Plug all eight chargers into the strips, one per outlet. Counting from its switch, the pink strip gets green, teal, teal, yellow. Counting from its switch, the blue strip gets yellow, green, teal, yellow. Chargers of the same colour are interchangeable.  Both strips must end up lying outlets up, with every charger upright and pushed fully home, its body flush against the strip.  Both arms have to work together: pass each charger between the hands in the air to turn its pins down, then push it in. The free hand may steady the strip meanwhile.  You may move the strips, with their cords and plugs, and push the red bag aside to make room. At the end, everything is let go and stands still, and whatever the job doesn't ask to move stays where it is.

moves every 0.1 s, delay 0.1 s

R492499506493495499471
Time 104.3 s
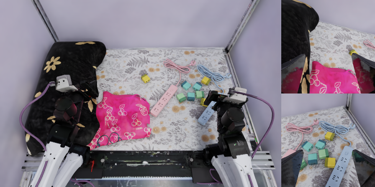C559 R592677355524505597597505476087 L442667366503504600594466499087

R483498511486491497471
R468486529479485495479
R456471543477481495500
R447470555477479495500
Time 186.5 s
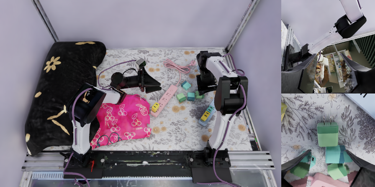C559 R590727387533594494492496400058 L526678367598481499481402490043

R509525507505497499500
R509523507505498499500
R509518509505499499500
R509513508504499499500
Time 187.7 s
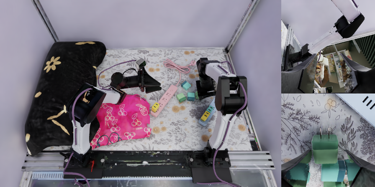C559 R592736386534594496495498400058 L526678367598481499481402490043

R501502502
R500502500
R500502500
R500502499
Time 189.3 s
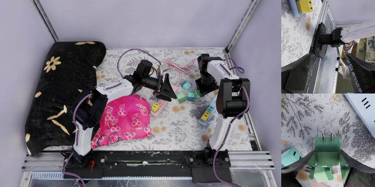C559 R588725384530595503523496403041 L543694357594526476518406470069

R450455466508433509490 L505510498501503501500
R454463466509431507490 L503507501
R458467468512431505490 L502505502
R460468471515430504490 L502504501
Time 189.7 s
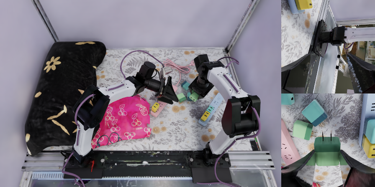C559 R574712370514596523580503440041 L545696355593527474519407470069

R463470473519431502490 L502504501
R465472474521431501490 L501503500
R467475476524432499490
R467476479526432498490
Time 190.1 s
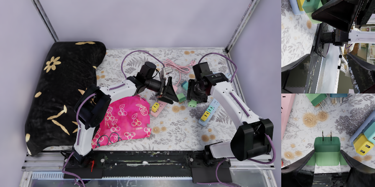C559 R567706359495592539600505500041 L545697356592528474519407468069

R468478481528435497490 L500498498
R468480482529438497490 L500498498
R470481489526454499490 L500498498
R471482496522468501490 L500499499
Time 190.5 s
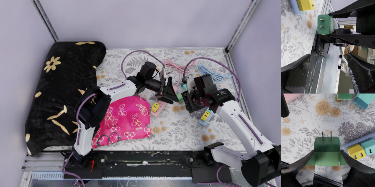C559 R562703351478585547587496549041 L545697356592528474519407468069

R462480506516480503490
R453480512511486505490
R456481513508491505490
R464479515507495506490
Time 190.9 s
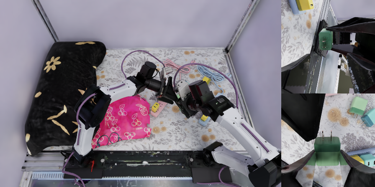C559 R553702348469582548572488568041 L545697356592527473518407468069

R474475516508498508490 L500500500499500501486
R479475514508499509490 L500500500499500501486
R482478512507499509490 L500500500499500500489
R483479510507499509490
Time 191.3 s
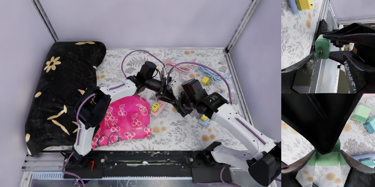C559 R549702350469582547570487570041 L545697356592527473518407468056

R483480510507499509490
R483479510507499509490
R484480509506499509490
R486481508506499508490
R490486506504499506490
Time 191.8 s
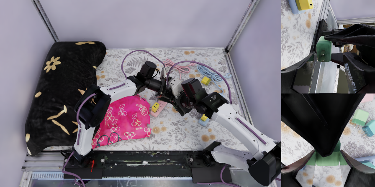C559 R547699351466580550571487569041 L545697356592527472518407468056

R493493502502499504490
R496497499
R498499498
R500499498 L499502499
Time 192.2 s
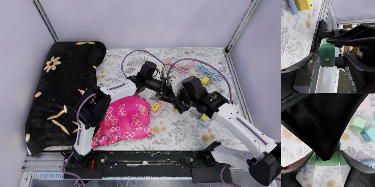C559 R545697353463577552571487569041 L546696356592527473518407468056

R501500498 L499502499
hold
hold
R502501499
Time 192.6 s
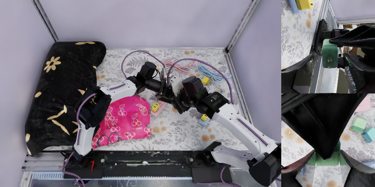C559 R545696353462576552571488569041 L545697356592527472518407469056

R501502499
R501502499
R501502499
R501502499
R501502499
R501502499
R501502499
R501502499
R501502499
R501502499
R501502499 L500499500501500500460
R502502500 L500499500501500500460
R502502500 L501499500500500500468
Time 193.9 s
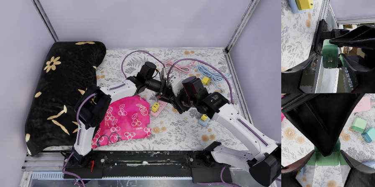C559 R545696353462576552571488570041 L545697355592527472518407469035

R501501500 L501501502501499501486
R501501500500500499518 L501501502501499501486
R502501500500500499518 L501501502501499501486
R502501499499500499516 L501501502
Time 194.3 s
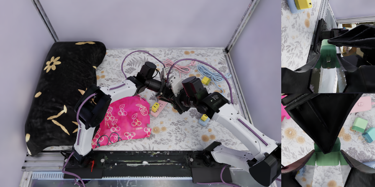C559 R545697352461576552571488570049 L545697355592527472518407469027

R502501498 L500500501
R504498489496500500500 L500495503501499499490
R505495481493500501500 L500490506501499497490
R501477477490504516520 L503474519499492489490
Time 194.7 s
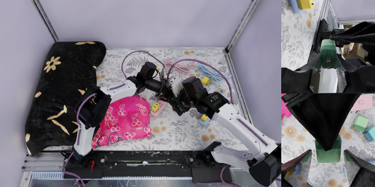C559 R546697351463579549571489570057 L545698356592528473519407469027

R495459477488509531520 L506458531496485482490
R495448486485516546514 L504445535491481473490
R495446491482520555500 L497437536487479468490
R495454498479519559500 L488438528485483467490
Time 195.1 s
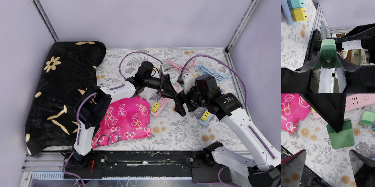C559 R549687348450570551579513559077 L547691361597515483511404476027

R493458503478515562500 L481442518484487467490
R500461512481512564500 L482460509487492475490
R509463518483511564500 L484477506490495483490
R510466520485508559500 L489486505494497489490
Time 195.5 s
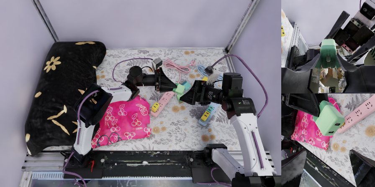C559 R555677353432543559566571525077 L544679366599489495488401491027

R506468518487503554500 L492490505497497493490
R498482510488498542500 L494494506498497495490
R497495503489495532500 L494497506498497497490
R496495506495498519500 L495498506498497497490
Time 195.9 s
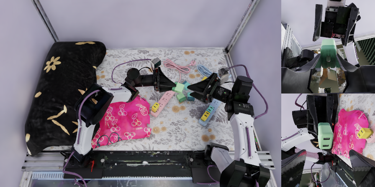C559 R557674358424520562533594509077 L543677365599485495484402492027

R496493513500501511500 L495499506498497498490
R483494518502500506500 L496499506499497498490
R471499521502499503500 L497499505
R470506516500497502500 L499500503
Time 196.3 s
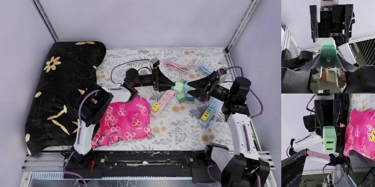C559 R554673362422513561521597507077 L542676367599483497483402493027

R479507512499498502500
R491506509500501501480
R495505506500501501480
R496505503500500501485
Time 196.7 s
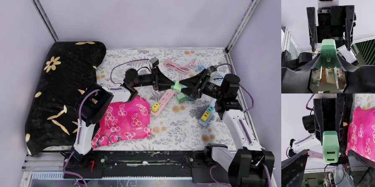C559 R547674365420513558520598506058 L542676367598482498482402493027

R498505502
R499506502
R499506501
R499506501
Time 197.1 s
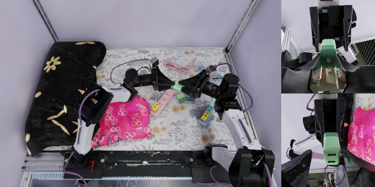C559 R547674365420512558520598507057 L542676367598482498482402493027

R499505501
R499502501
R500500500
hold
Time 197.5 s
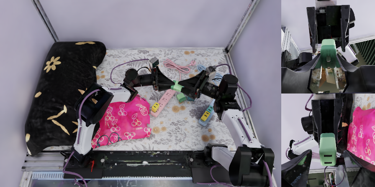C559 R547675365420512558519598506057 L542676367598482498482402493027

hold
hold
R500500500500500500460
R500500500500500500460
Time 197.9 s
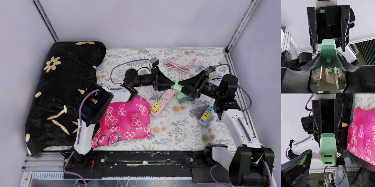C559 R547675365420512558519598506052 L542676367598482498482402493027

R500500500500500500466
R499499500500500500486
R499499500500500500486
R499499500500500500486 L500501499
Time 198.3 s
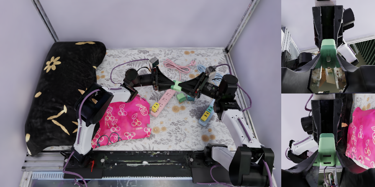C559 R547675365420512558519598506026 L542676367598482498482402493027

L500501499500500501518
L500501499500500501518
R500501498499499500490 L496499496501502500516
R501502496 L492496493503503498500
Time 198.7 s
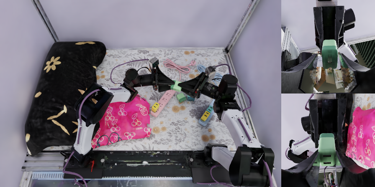C559 R546675365419512558519598506026 L542677367599483499483402494043

R512512504495506495490 L476498493503503498500
R522521512491513491490 L460499495503502497500
R538536525485522481490 L456498501502500498500
R551543537482529473490 L461491503503499497500
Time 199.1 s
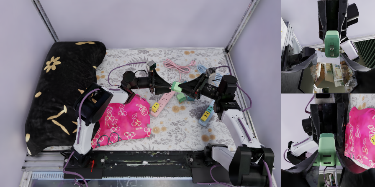C559 R549679366423518561523597499026 L536683367599486498486401497043

R562550535477529463490 L476480498506500496500
R570560527471527456490 L488475492507502495500
R577563504465520451490 L494476491506502495500
R581561485461515448490 L495478492505502495500
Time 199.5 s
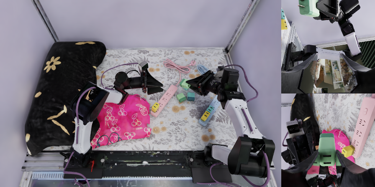C559 R564692378452551571546584471026 L529684369599486500486401498043

R583550462457506447490 L496480493505501496500
R583539447454500448490 L496481494505501496500
R574523451459497456490 L496483495504501497500
R565512460465496464490 L497487497503501497500
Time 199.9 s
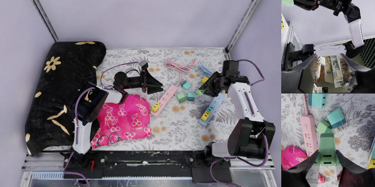C559 R585705374491587548572539442026 L529681368599484499484401496043

R549511474475497477490 L499495499
R538513486483499486490
R526514489488500493490 L500502502
R518510490491501496490 L500503503
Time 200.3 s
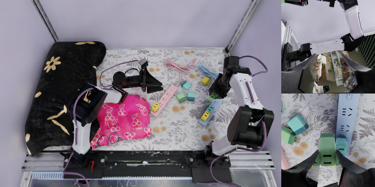C559 R598710369510595528578509438026 L528678367598482497482402493043

R512504491494500497490 L500503503
R509501492495500498490 L500503503
R508501492496500498490 L501503502
R507500492496500499490 L501503502
